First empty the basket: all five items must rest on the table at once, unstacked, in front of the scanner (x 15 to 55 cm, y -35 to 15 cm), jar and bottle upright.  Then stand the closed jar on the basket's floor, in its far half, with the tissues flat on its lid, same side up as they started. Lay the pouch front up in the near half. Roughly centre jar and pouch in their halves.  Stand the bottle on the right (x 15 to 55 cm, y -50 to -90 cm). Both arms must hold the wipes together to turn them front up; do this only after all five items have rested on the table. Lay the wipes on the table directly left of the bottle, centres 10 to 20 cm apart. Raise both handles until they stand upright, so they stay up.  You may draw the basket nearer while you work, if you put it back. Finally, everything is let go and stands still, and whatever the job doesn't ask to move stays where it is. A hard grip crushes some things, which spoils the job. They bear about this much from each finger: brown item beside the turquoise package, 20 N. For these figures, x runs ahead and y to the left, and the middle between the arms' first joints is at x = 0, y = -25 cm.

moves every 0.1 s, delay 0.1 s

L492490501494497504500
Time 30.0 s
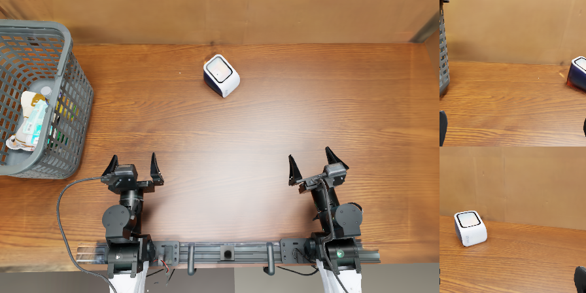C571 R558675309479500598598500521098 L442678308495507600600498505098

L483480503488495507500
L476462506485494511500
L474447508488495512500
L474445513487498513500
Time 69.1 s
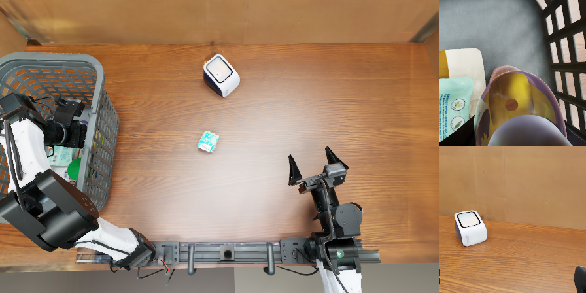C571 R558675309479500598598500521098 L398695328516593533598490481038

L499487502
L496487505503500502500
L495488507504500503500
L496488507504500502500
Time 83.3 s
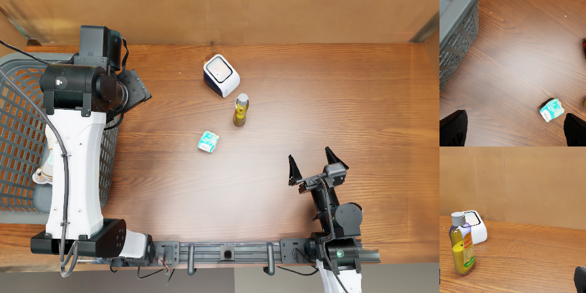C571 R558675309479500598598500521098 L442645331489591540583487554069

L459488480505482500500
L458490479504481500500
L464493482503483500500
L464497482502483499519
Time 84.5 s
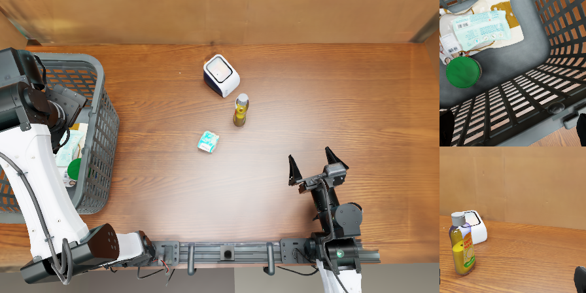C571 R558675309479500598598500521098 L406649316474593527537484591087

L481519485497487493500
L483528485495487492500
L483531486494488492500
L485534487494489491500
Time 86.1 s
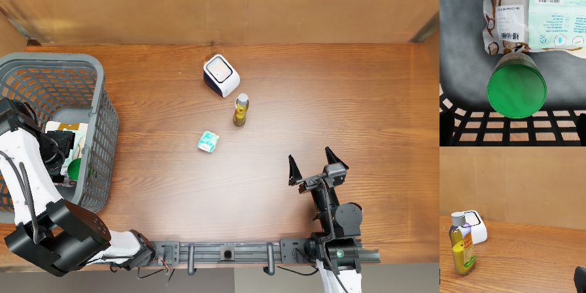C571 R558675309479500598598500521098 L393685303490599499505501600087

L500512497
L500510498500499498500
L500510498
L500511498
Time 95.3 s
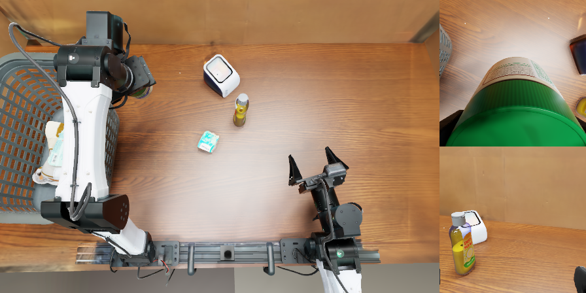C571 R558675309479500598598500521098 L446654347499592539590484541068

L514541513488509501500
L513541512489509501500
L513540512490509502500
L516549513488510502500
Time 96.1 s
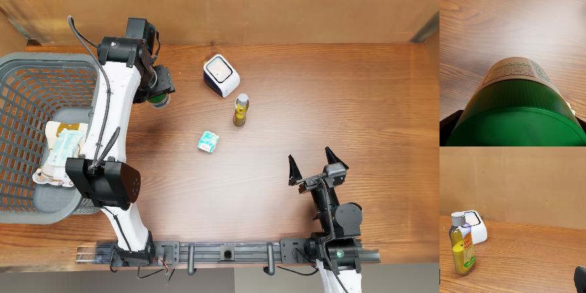C571 R558675309479500598598500521098 L454675353500598520595494529068

L510545507490508502500
L508548505491507502500
L507550505492506502500
L507559502490506502500
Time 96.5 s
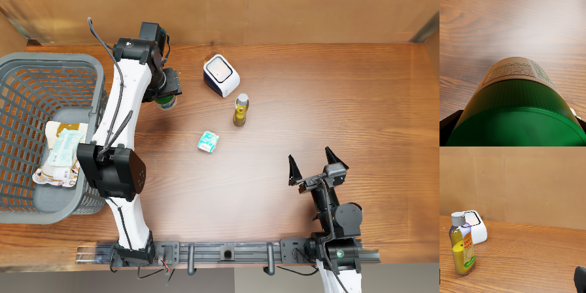C571 R558675309479500598598500521098 L457684356500598518597496524068

L505555497489506502500
L502554495490504502500
L501549495492503502500
L501549494493503502500
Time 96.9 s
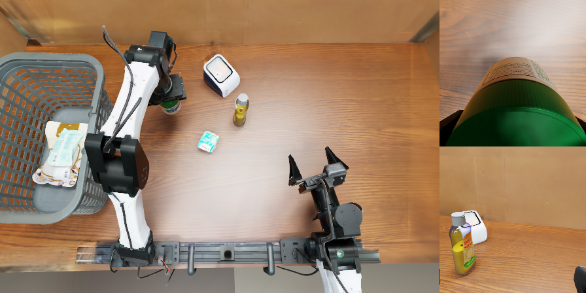C571 R558675309479500598598500521098 L459695358500599514598497521068

L500548492492503502500
L499539491492503502500
L499536491493502502500
L499535492493502501500
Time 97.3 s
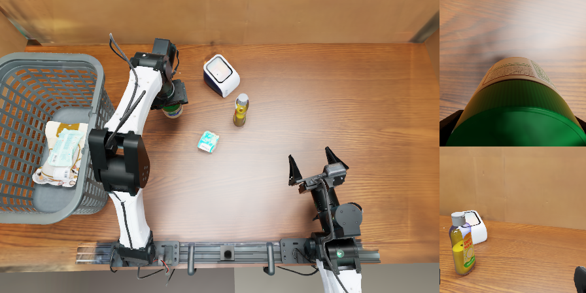C571 R558675309479500598598500521098 L459701358500599513598498521068

L499535491493502501500
L499533491493502501500
L499533491493502501500
L499534491493502501500
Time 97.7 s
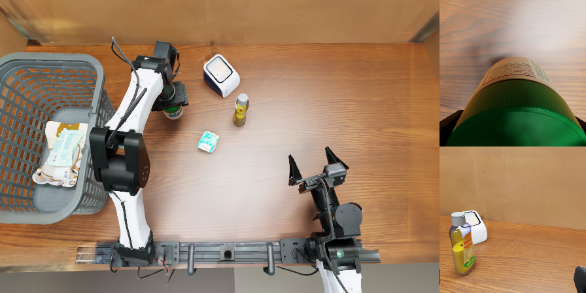C571 R558675309479500598598500521098 L459704358499599513598498521068

L499533491493502501500
L499532490493502501500
L499531490493502501500
L499529490493502501500
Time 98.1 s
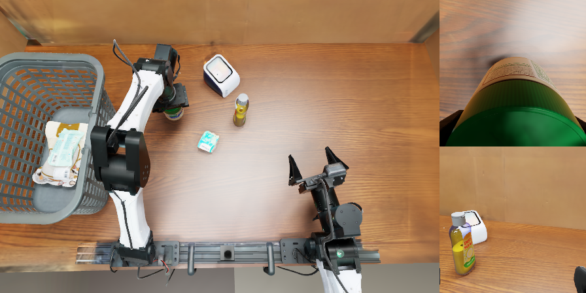C571 R558675309479500598598500521098 L459706358500599513598498521068

L499527490493502501500
L499526491493502501500
L499526491493502501500
L499522492494502501500
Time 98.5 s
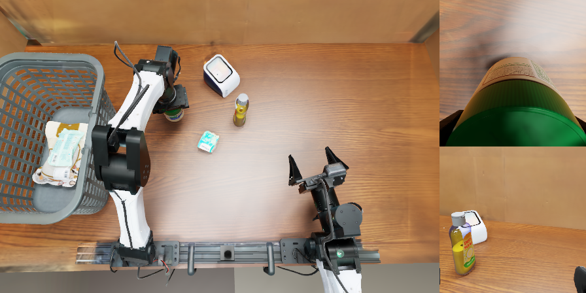C571 R558675309479500598598500521098 L459710357499600510598499520068

L499512495497501501500
L500503499
hold
hold
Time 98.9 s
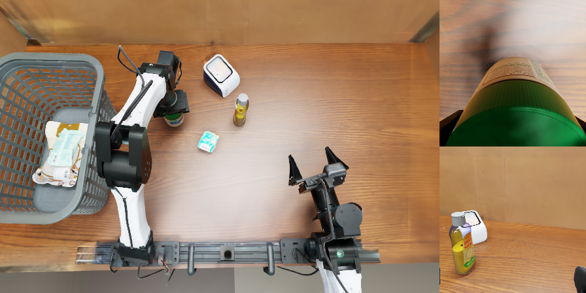C571 R558675309479500598598500521098 L459713355498600507598500519068

hold
L500500499500500500521
L500501499500500500521
L500499499500500500512
L500498500
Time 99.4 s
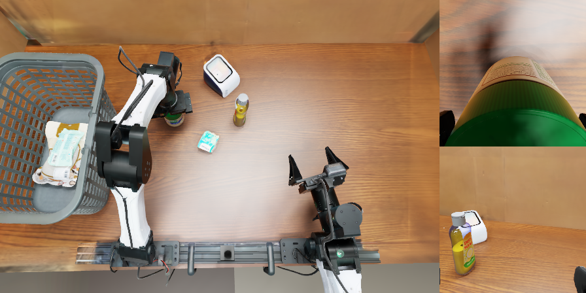C571 R558675309479500598598500521098 L459714355498600507598500519087

L500497500
L500497500
L500474501
L500450501
L498428506506502499500
L496418512512504498500
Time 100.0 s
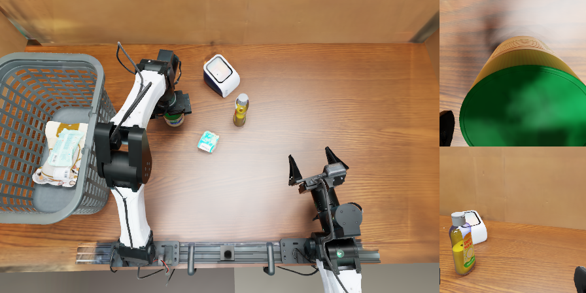C571 R558675309479500598598500521098 L459705353497600502598502518087

L490416506515507498500
L487415503518509498500
L481416498519511499500
L478417496520512500500
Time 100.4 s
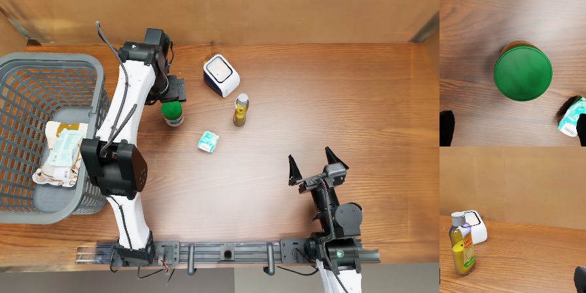C571 R558675309479500598598500521098 L455682352499599515599500510087

L475420493521513501500
L474421490521514502500
L470425487521513503500
L466427486521512504500
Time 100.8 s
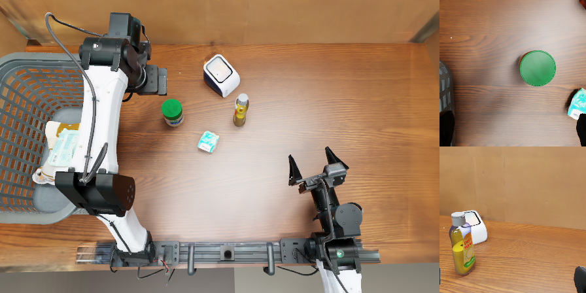C571 R558675309479500598598500521098 L446660350499594534600501499087

L464442485517509504500
L464456486513506504500
L466466486510505504500
L477475491508504502500
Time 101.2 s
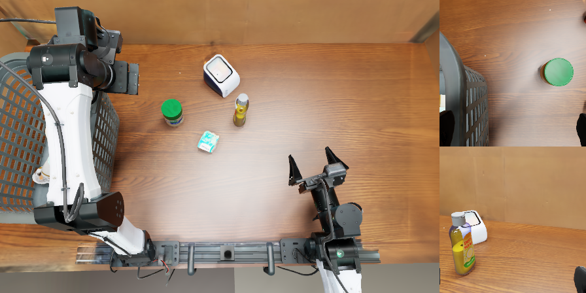C571 R558675309479500598598500521098 L434648346496589545600506495087

L476477491507503502500
L471478489507501501500
L463478487508499502500
L474479489508500501500
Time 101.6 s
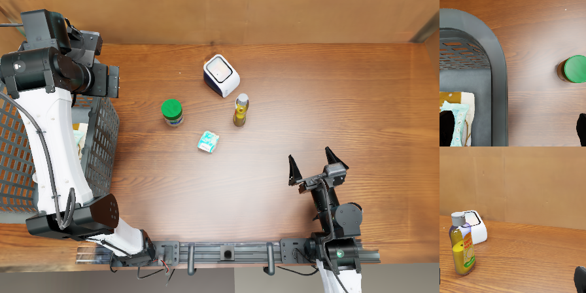C571 R558675309479500598598500521098 L423646344494588547599509496087

L476482489506501502500
L472489488504501501500
L463493486503499502500
L474493490503500501500
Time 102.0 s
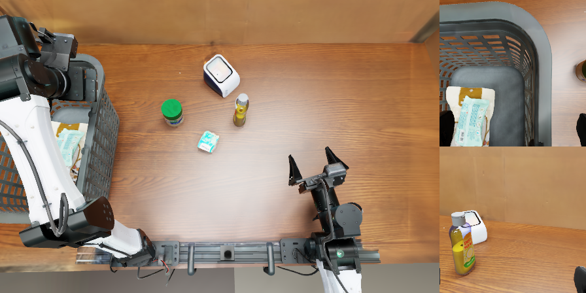C571 R558675309479500598598500521098 L410643339489586550599513500087

L477499490502502501500
L475506489500502500500
L467511485498501500500
L477506490
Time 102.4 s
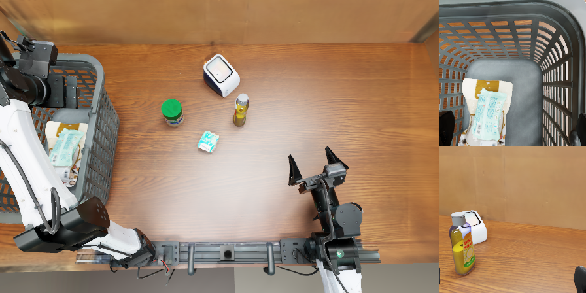C571 R558675309479500598598500521098 L400645335486587548599514502087

L481514492497504499500
L481524492495505498500
L475533490492505498500
L481527494494505498500
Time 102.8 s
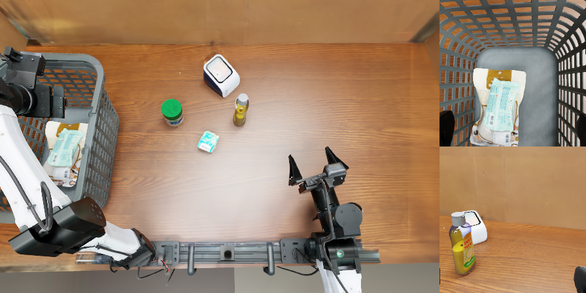C571 R558675309479500598598500521098 L392650331486589543599516500087

L484529495494506497500
L484531493493506496500
L480538490492506495500
L485531494494505495500
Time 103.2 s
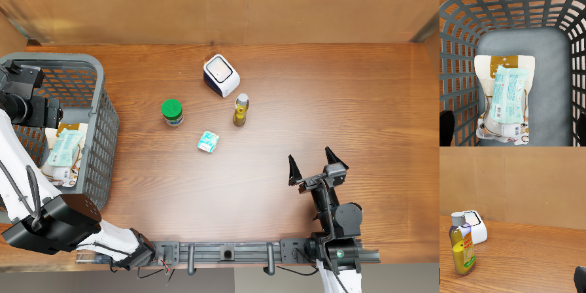C571 R558675309479500598598500521098 L386660328489593536599514494087

L487531494495506495500
L488533494495506495500
L485540492494506494500
L489533494495505494500
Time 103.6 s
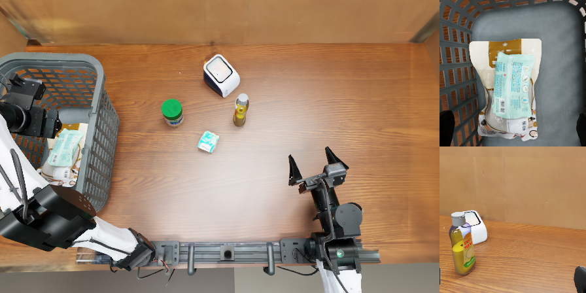C571 R558675309479500598598500521098 L382670325493595529599511489087

L490534495496505494500
L491535496497505495500
L490540495497504494500
L493535496497503494500
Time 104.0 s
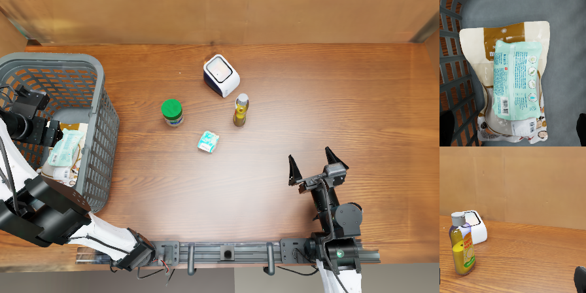C571 R558675309479500598598500521098 L378681323497597524598507484087

L496530498499502494500
L499525500500502496500
L500524500500501496500
L500522499500500495500
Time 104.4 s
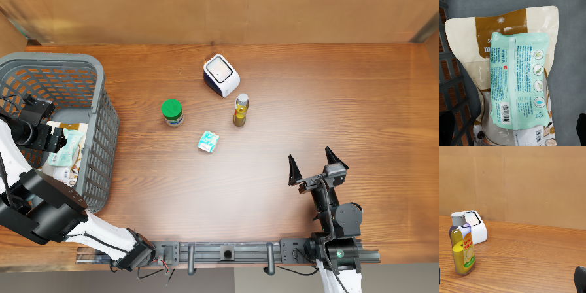C571 R558675309479500598598500521098 L377689322499598522598505482087

L500519499501500495500
L500517500501500496500
L500515500501500496500
L501514500501500496500
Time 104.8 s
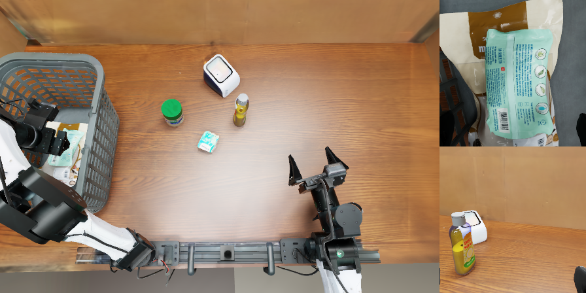C571 R558675309479500598598500521098 L377693322499598521598505481087

L501515500501500496500
L501515500500499496500
L500511500501499496500
L500508500501499496500
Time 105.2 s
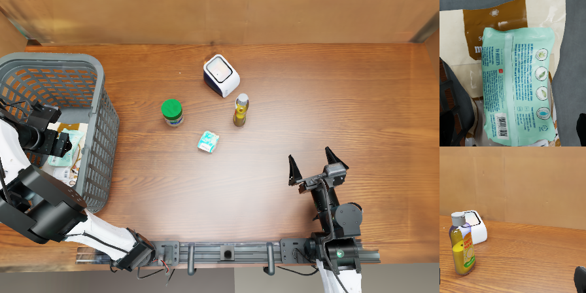C571 R558675309479500598598500521098 L377695322499598521598505481087

L500507500501499496500
L500506500501499496500
L500506501501499496500
L500506500501499496500
L500505501501499497500
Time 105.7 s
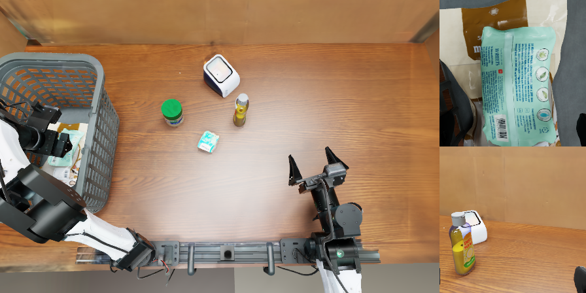C571 R558675309479500598598500521098 L376697321501598521598503481087

L501502501
hold
hold
hold
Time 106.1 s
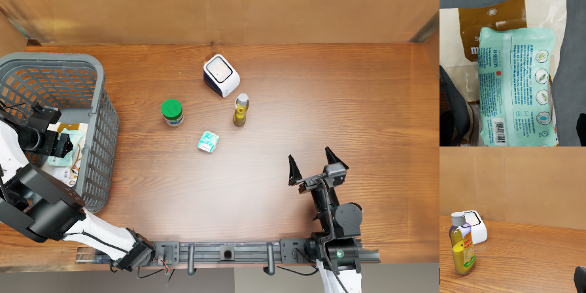C571 R558675309479500598598500521098 L377697322502598522598502482087

hold
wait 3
L499512501500498500500
L499522502500496500500
L501526500499495499500
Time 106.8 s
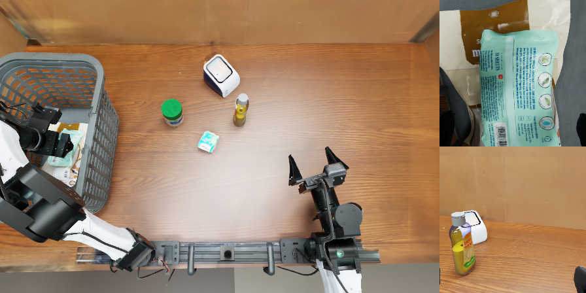C571 R558675309479500598598500521098 L376700323501597524598503483087

L502521499498495498500
L501517499498497499500
L500514500
L501513499
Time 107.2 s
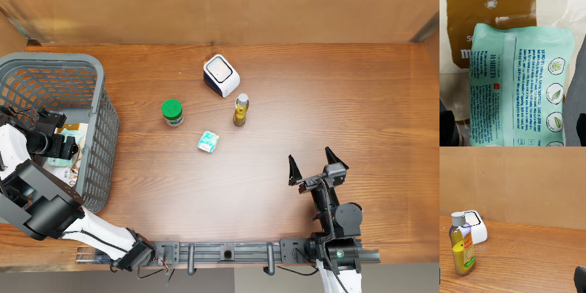C571 R558675309479500598598500521098 L376707323502597523599502486087

L501511499
L501508499
L502507498
L502506498
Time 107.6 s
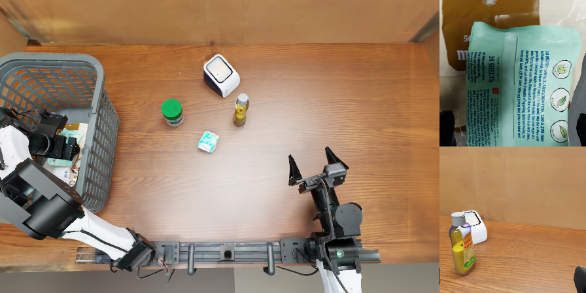C571 R558675309479500598598500521098 L376708323501597524599502486087

L502506498
L502506498
L502506498498499499495
L502505498498499499495
L502505498498499499494
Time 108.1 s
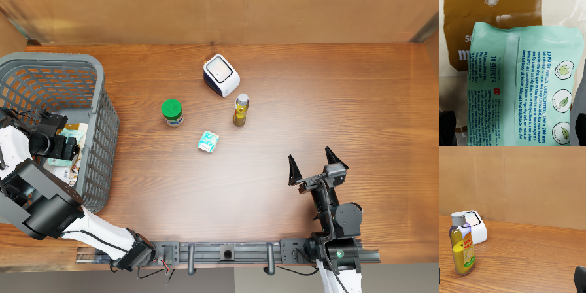C571 R558675309479500598598500521098 L376708323500597524599503487083

L503505498498500499494
L503505498498500499494
L504505497498500498494
L503505497499500498494
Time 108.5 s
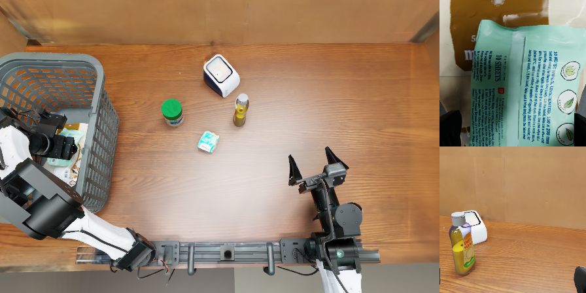C571 R558675309479500598598500521098 L375708323499597524599504487075

L503504498499500498494
L504504498499500498494
L503504499499500498494
L502503499499501499495
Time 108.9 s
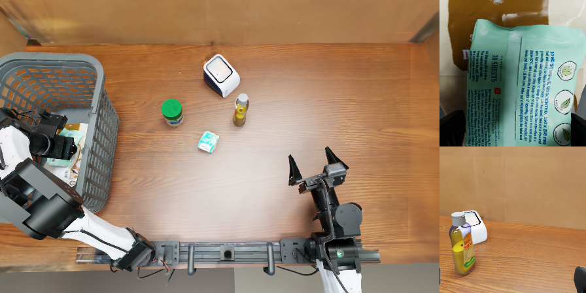C571 R558675309479500598598500521098 L376709323500597523599503488072

L501502499499501500507
L501496499
L501490499
L500490499
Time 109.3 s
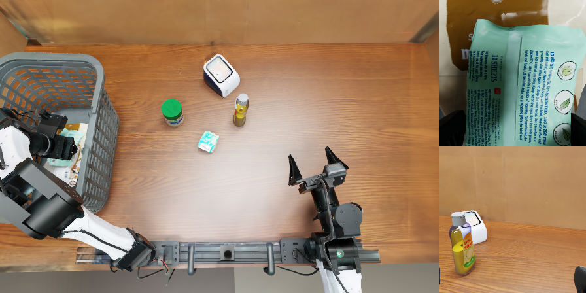C571 R558675309479500598598500521098 L376709322501597523599502488072

L499490501
L497491502
L497491503
L497491503
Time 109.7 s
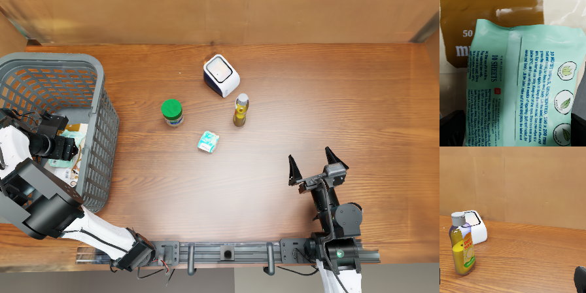C571 R558675309479500598598500521098 L377709322502598522599501488072

L496491503
L496491503
L495491504
L495492504502500503500
